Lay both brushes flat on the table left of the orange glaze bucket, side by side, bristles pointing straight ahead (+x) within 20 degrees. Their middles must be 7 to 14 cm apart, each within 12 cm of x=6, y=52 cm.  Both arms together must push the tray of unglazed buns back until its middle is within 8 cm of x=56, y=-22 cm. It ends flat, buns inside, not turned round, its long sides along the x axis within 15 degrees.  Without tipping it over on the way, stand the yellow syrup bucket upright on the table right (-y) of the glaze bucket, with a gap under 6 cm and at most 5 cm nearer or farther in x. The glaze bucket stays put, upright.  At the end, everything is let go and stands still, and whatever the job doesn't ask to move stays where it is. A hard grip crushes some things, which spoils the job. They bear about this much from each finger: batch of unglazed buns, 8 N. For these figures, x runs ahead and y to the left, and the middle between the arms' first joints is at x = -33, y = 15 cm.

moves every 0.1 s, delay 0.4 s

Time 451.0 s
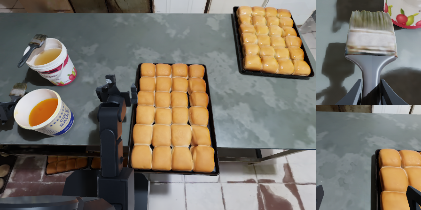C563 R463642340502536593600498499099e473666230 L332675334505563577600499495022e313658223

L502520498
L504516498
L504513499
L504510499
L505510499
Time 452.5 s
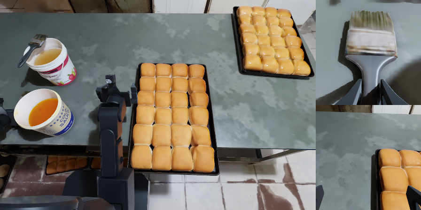C563 R463642340502536593600498499099e473666230 L329689335503564577600500496022e313658221

L502500500
hold
hold
L501499500500500500519
L501499500500500500519
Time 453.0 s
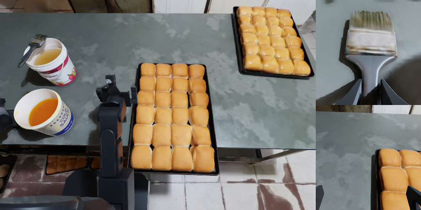C563 R463642340502536593600498499099e473666230 L330690335504564577600500495022e314658221

L500498500500500500518
L500496500
L500480500499501500500
L500465501499502500500
L500450509502503501500
L495445514503503502500
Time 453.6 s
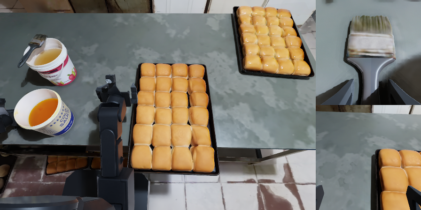C563 R463642340502536593600498499099e473666230 L330690335504564577600500495039e313658222

L495440524504502501500
L496439528505502501500
L500441531505502501500
L501444530504502501500
L504446534504503500500
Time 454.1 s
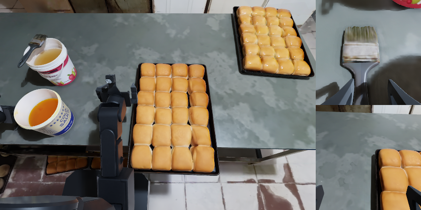C563 R463642340502536593600498499099e473666230 L334672337509569572599498489039e311657229

L507449536504503501500
L507455540502502501500
L508462542
L508473541499501500500
L510482537497501500500
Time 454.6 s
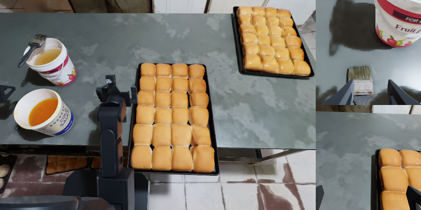C563 R463642340502536593600498499099e473666230 L337650350513566574599498485039e310654247

L511489533496500499500
L511493534496500500500e502480538
L511496534495500500500e501477537
L508498531494500502500
L501498521496499501500
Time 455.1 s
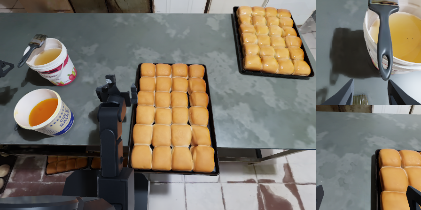C563 R463642340502536593600498499099e473666230 L343637369514568572598499483039e313647271

L504500517497499500500
L506502516496499500500
L506502516496499501500e500485518
L504496515498499501500e496483516
L500498511
